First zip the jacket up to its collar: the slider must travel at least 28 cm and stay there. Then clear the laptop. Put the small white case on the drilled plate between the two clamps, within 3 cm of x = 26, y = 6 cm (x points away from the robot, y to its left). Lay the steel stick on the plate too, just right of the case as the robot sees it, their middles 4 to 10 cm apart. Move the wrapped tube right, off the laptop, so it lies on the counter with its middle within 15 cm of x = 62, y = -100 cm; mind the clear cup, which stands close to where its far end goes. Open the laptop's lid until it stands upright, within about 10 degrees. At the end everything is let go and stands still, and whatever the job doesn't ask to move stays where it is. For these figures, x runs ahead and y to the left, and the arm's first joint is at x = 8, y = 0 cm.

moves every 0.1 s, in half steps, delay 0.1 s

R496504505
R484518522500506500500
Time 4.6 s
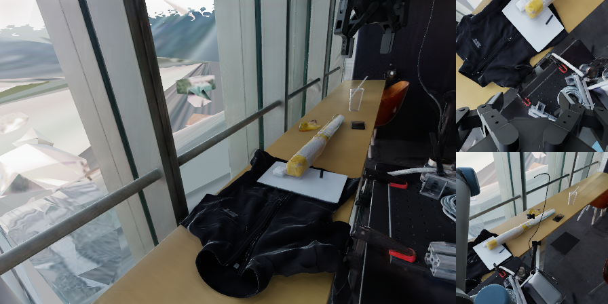C525 R574510377501600501598499522085

R466540543500514500500
R447566562500522500500
R433590574498528499500
R424616582498532499500
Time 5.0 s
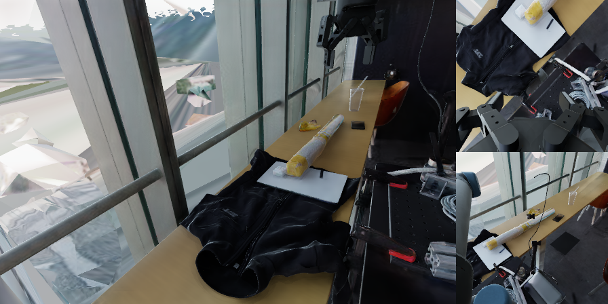C525 R568517386500600502599500513085

R419640582498536499500
R417662577498540499500
R417678565497542501500
R422692550497542501500
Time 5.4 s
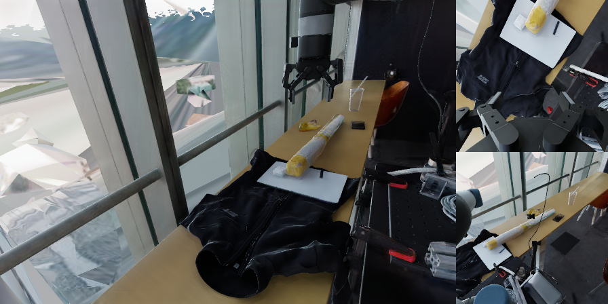C525 R553542402500600502599500489085

R433700530498542499500
R444700515496542499500
R458692499496540499500
R470676488498536499500
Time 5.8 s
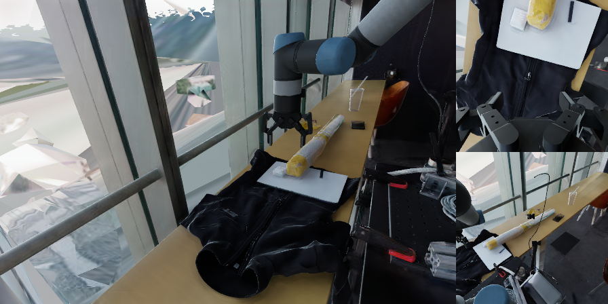C525 R540576408500600501593501463085

R481656476498530499500
R490630473498526499500
R496600473498520499500
R501562479499512497500
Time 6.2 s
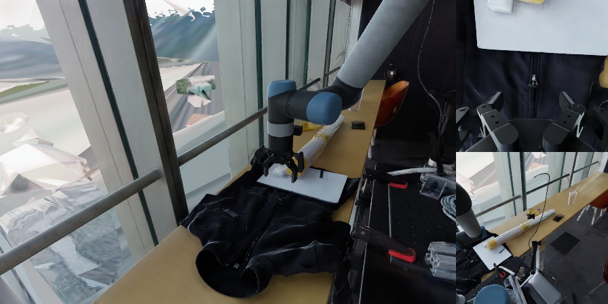C525 R536602406499600501584501446085

R503530486
R505510491
R504506495
R504504495
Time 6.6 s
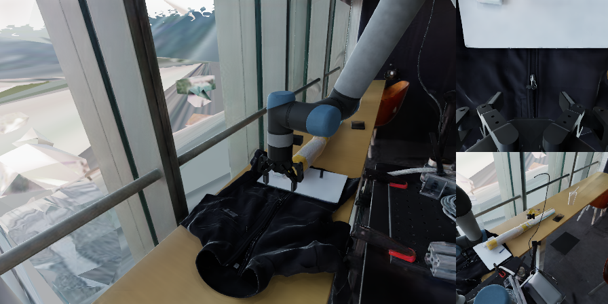C525 R536608405500600501582500443085

R504504495
R504504495
R501502496
R501502496
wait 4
R500508500500500500460
R500516500500500500460
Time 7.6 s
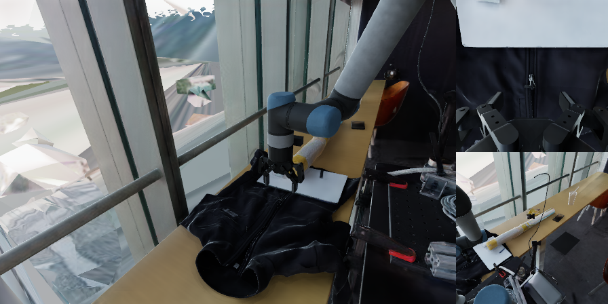C525 R536608404500600500582500443084

R502516501500500500460
R501514503500500500469
R499514502500500500484
R499516502500500500495
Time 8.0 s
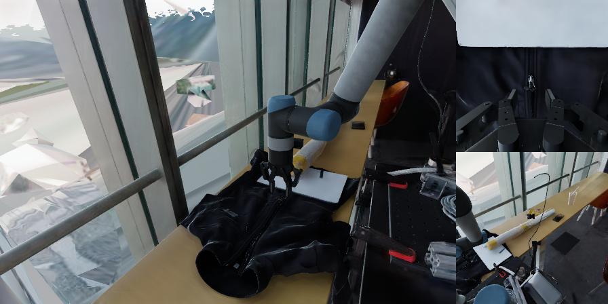C525 R536611404500600500582500443041

R499510504
R499508504
R498508506
R500510506
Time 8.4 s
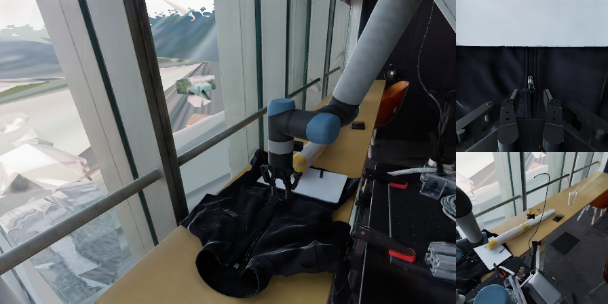C525 R536613404500600500582500443038

R500508506
R500508506
R499506504
R498506506
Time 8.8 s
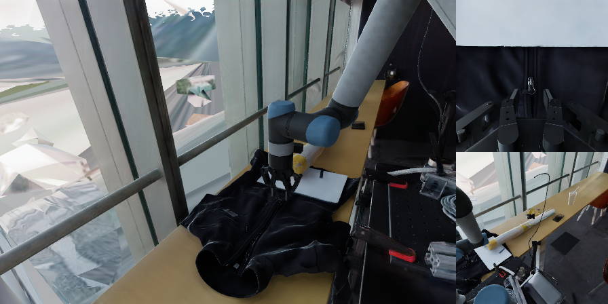C525 R536615404500600500583500444038

R498506506
R498506506
R500504506
R500504506
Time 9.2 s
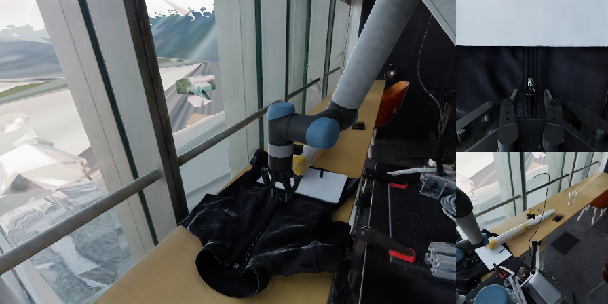C525 R536616404501600500583500444038

R498504506
R498504506
R498504506
R498504506
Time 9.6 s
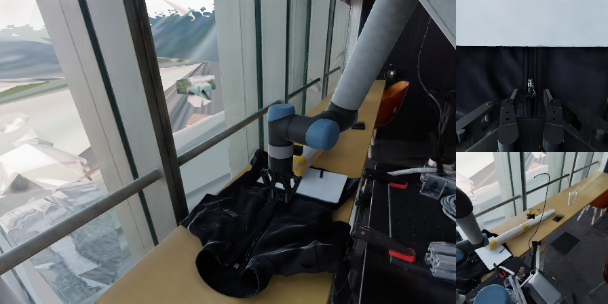C525 R536617404501600500583500444038

R498504506
R498504506
R498502506
R498502506
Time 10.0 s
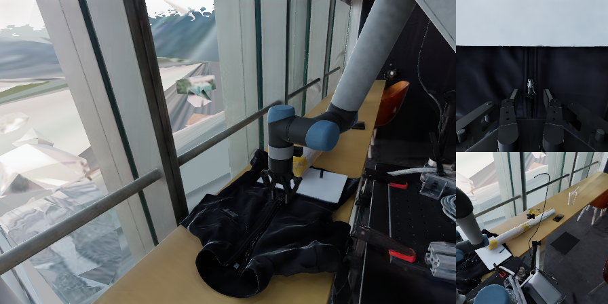C525 R536618404501600500583499444038

R498502506
R498502506499500502462
R498500506499500502462
R497498508500500500463
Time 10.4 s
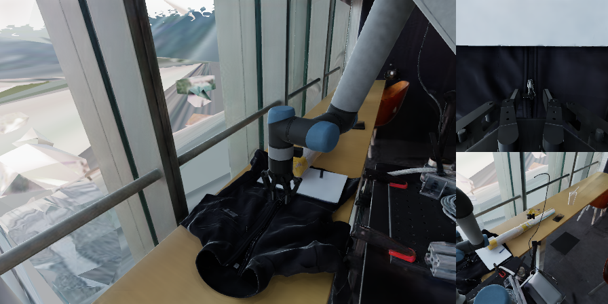C525 R536618404500600500583500444029

R500498506500502500478
R500498506502502501485
R501498504502500501485
R499498504502500501485
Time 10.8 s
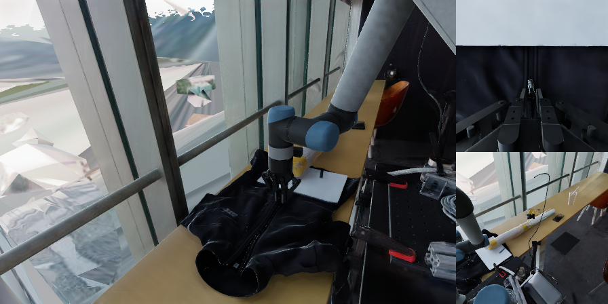C525 R536618404500600500582500443015

hold
hold
hold
hold
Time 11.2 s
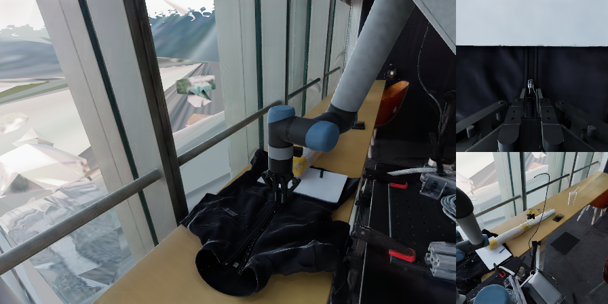C525 R536618405500600500582500443015

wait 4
R499500497
R496500494
R491500489
R487500481
R483498475
R482498473
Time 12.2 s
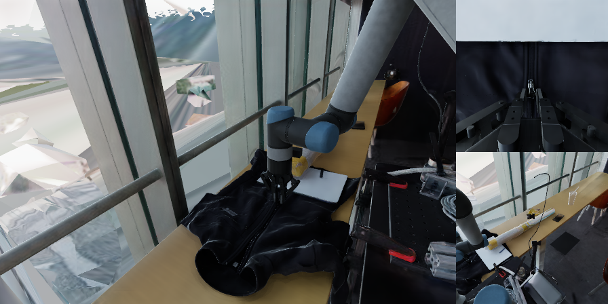C525 R535618403500600500582500443015

R481498470
R481498470
R481498470
R481498470
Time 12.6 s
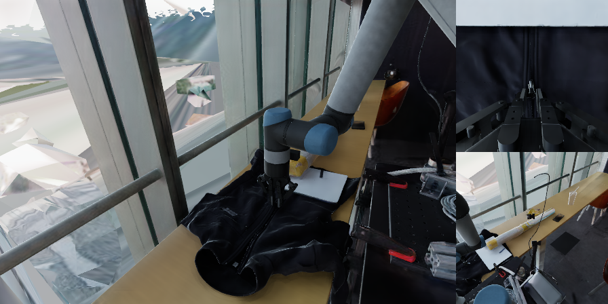C525 R532618398500600500582500443015

R479498470
R481496470
R481496470
R481496470
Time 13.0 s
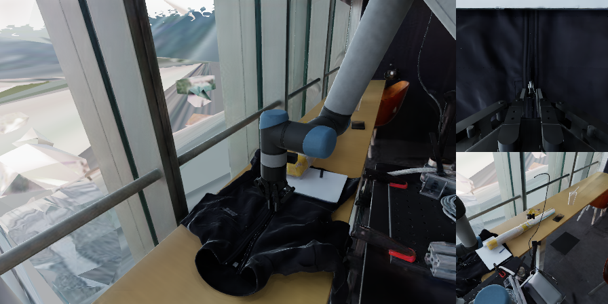C525 R528618394500600500582500443015

R479498468
R481498470
R481498470
R481498470
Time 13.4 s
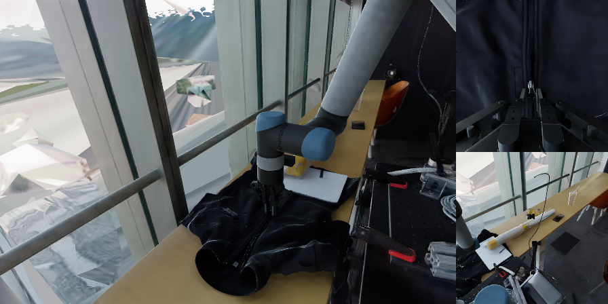C525 R525617389500600500582501443015

R479498470
R481498470
R481498470
R481498470
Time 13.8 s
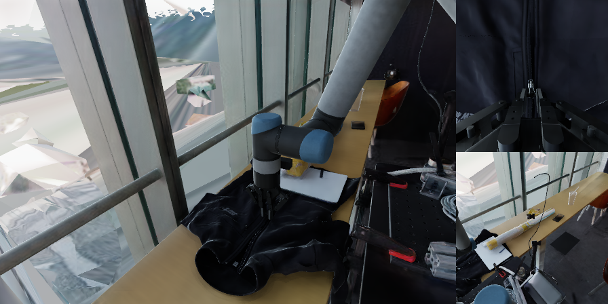C525 R522617384500600500582501443015

R479498470
R481498470
R481500470
R481500470
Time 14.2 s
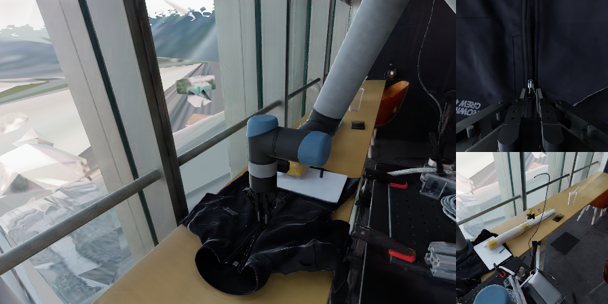C525 R519617380500600500582501443015

R479500470
R481500470
R481500470
R481500470
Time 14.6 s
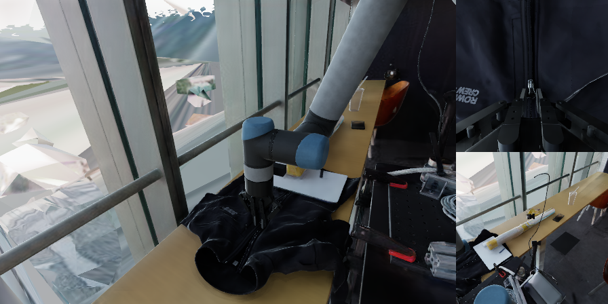C525 R515616375500600500582501443015

R481500468
R482502471
R482502471
R481502470
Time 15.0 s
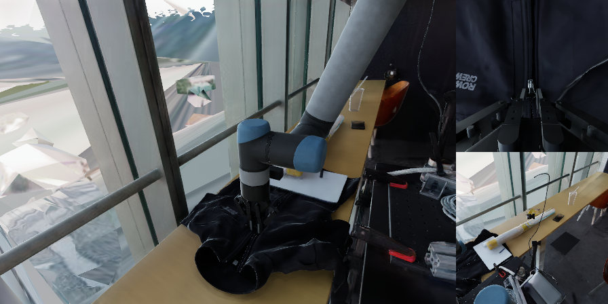C525 R512616370499600501582501443015

R479500468
R481500468
R482500471
R482502471
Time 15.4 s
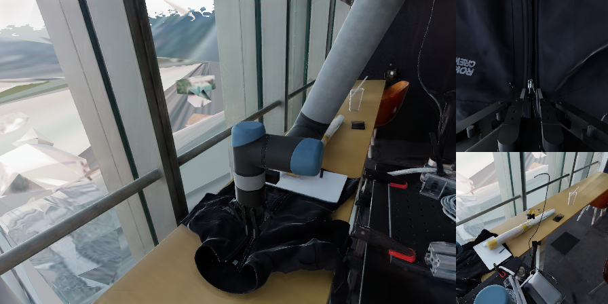C525 R509616366499600500582501443015

R481502468
R483502469
R483502469
R483502469
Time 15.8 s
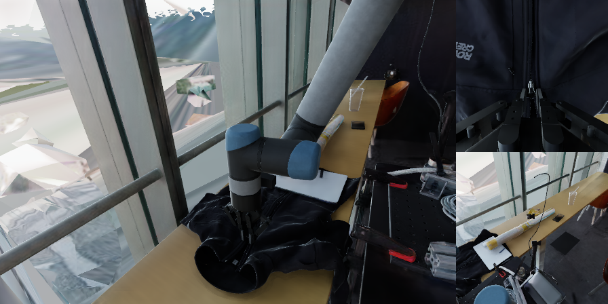C525 R505615361499600501582501443015

R481502468
R483502469
R483502469
R483502469
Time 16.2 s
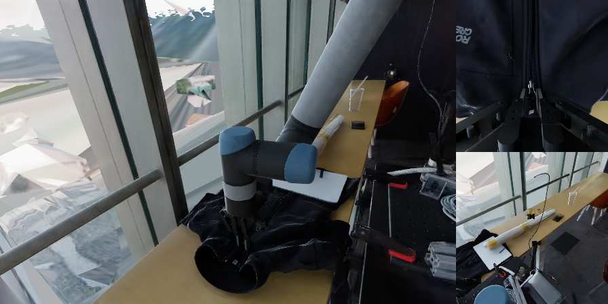C525 R502615356499600501582501443015

R481502468
R482502471
R483502469
R483502469
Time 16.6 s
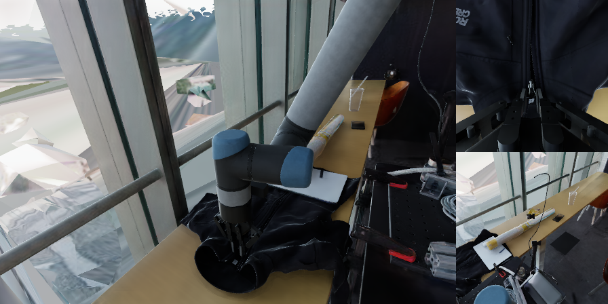C525 R499615352499600500582501443015

R481502468
R483502469
R490502480
R491504482
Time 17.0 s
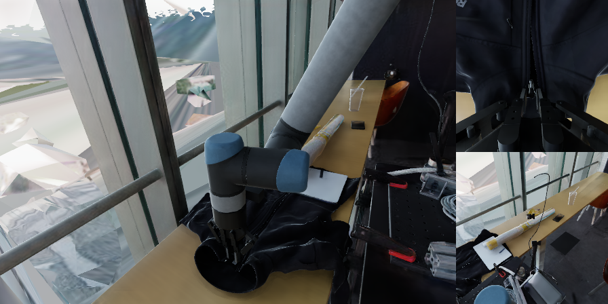C525 R496615347499600500582501443015

R491504482
R492504480
R495502484
R499504491499500497530
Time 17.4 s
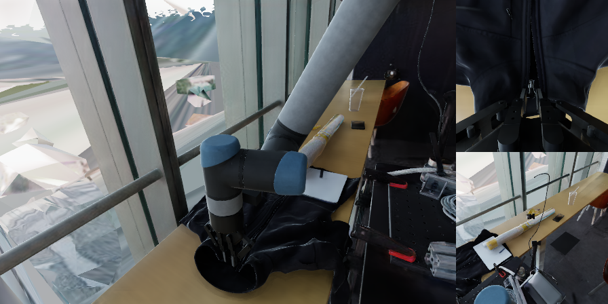C525 R494615345499600500582501443015

R500504494499500497530
R502504494499498497530
R502504494500498500520
R502504494500498500509
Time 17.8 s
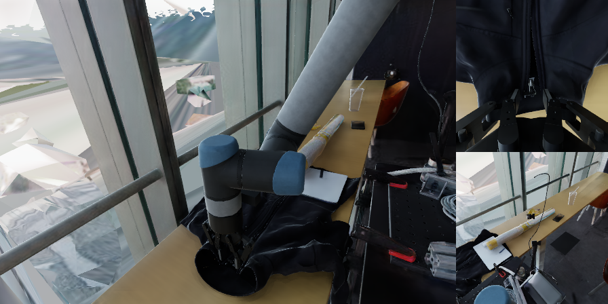C525 R494615344500600500582500443040

R501502496
R503502497
hold
hold
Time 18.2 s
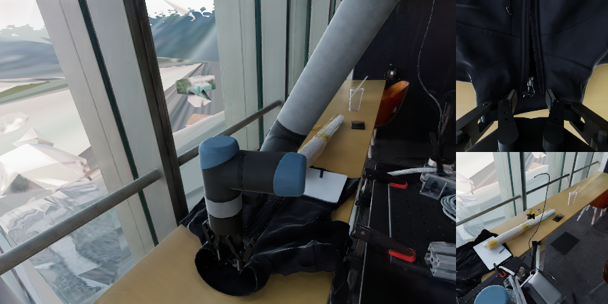C525 R494615344500600500583500444045

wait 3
R500490500500500500531
R500478500500500500531
R500466500500500500530
R500464500500500500518
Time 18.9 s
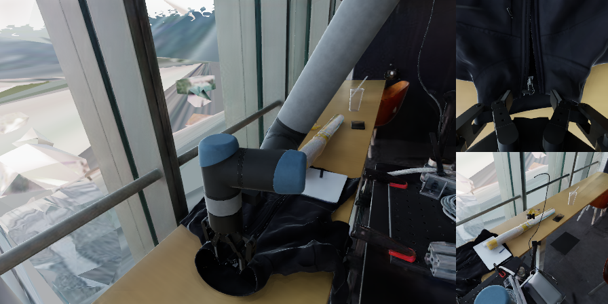C525 R494613344500600500583500444064

R500462500500500500506
R500464500
R500474500
R498486499
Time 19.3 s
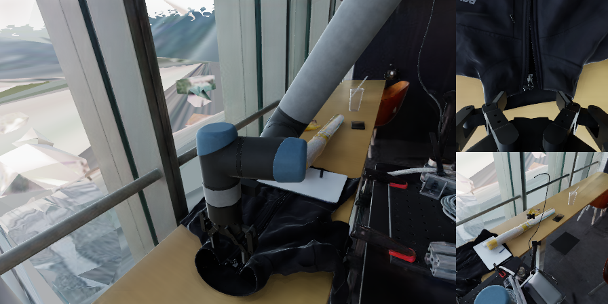C525 R494608344500600500583500444076

R498494499
R497494501
R497494501
R497494501
R499494502
R499496502
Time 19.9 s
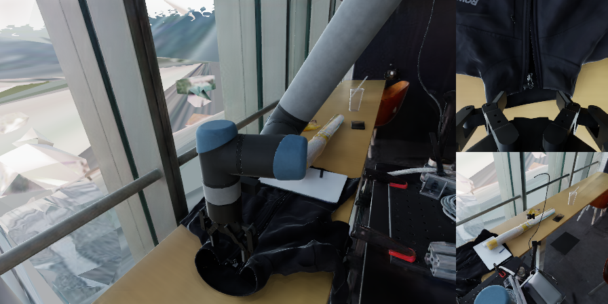C525 R494607343500600500583500444076

hold
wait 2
R499500504
R499500510500498500500
R499500521501494498500
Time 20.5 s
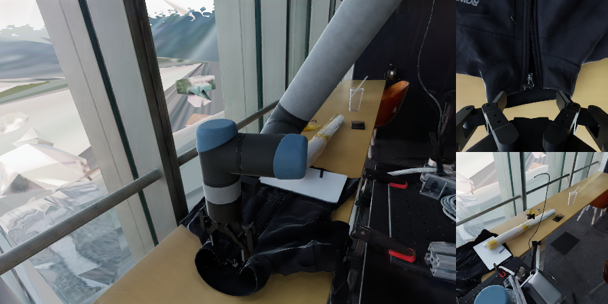C525 R494606344500600500583500444076

R501502534499488497500
R501502547499484496500
R502506558499482496500
R503506566499478496500
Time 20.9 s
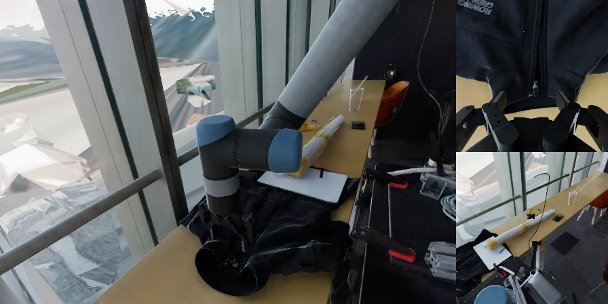C525 R494606350502600500587499450076

R507508574497476495500
R510508582497472495500
R514510589498470493500
R518510597498466493500
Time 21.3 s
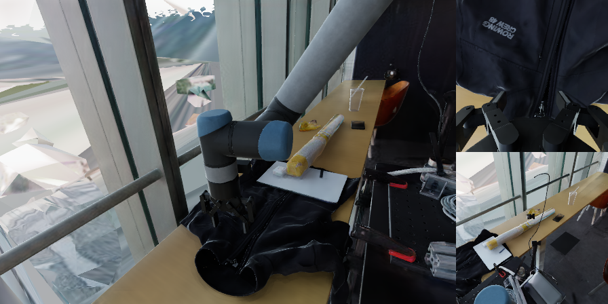C525 R495606363504600499593496464076

R520510602496466492500
R525508606494464494500
R531508608492464493500
R536508612492460493500
